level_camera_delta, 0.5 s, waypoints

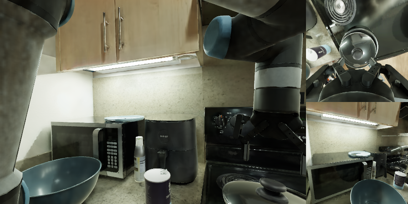R 245 136 309, -9 100 -3, 73 5 -68, 85. Camera 326, 0 0 100, 100 3 0

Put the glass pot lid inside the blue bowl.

R500549502499500498501
